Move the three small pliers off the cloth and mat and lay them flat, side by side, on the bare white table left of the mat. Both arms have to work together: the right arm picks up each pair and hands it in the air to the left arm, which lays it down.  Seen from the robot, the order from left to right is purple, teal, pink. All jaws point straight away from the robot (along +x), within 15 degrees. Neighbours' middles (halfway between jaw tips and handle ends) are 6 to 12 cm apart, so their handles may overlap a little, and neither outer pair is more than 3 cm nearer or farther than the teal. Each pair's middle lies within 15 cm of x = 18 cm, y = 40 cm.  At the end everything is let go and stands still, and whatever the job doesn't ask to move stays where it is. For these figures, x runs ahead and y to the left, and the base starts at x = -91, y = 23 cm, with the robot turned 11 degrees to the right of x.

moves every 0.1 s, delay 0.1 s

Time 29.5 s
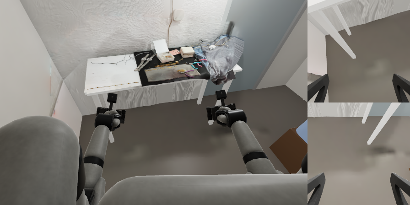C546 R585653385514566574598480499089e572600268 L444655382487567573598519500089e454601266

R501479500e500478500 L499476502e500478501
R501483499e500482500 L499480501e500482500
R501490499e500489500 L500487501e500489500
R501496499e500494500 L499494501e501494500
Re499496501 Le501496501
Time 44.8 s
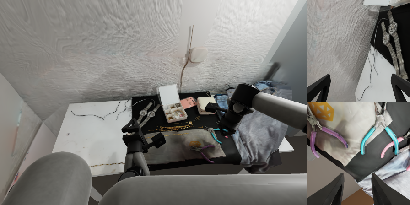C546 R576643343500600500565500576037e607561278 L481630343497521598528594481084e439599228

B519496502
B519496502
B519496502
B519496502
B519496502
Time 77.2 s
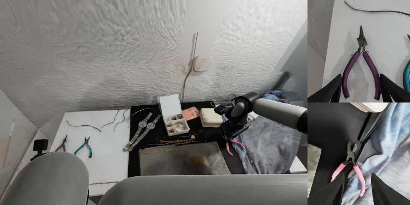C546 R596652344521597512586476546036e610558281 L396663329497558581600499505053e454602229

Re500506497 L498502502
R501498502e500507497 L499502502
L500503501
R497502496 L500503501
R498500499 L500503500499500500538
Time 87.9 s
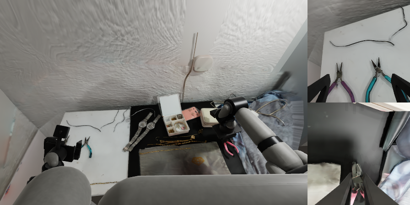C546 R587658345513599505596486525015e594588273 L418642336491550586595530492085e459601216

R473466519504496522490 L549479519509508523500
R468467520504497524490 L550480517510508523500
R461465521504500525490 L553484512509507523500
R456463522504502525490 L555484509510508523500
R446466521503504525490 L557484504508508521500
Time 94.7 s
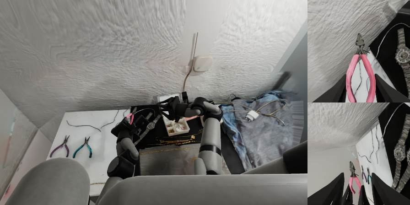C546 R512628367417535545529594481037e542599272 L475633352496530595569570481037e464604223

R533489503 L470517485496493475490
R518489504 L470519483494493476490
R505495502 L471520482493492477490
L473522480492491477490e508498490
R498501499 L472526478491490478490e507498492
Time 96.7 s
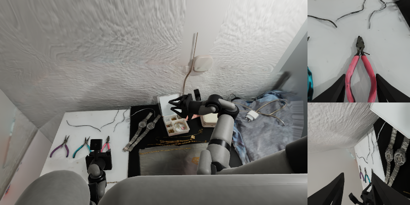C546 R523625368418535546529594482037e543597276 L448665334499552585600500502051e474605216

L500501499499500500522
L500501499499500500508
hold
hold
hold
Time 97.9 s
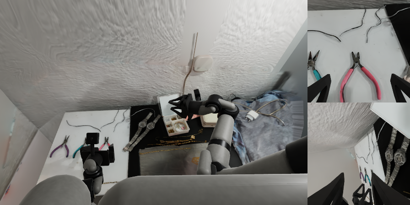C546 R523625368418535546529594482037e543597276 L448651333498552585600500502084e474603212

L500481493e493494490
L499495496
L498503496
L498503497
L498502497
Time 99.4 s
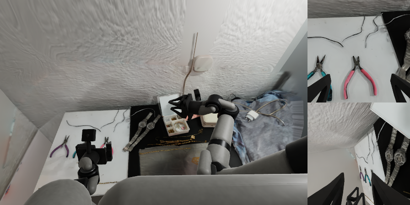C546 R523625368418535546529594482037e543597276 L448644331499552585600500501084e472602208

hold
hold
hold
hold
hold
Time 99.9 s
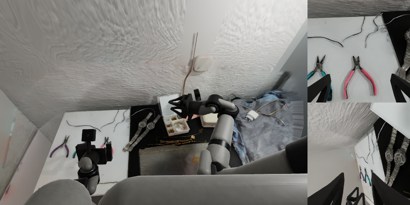C546 R523625368418535546529594482037e543597276 L448644331499552585600500501084e472602208

done
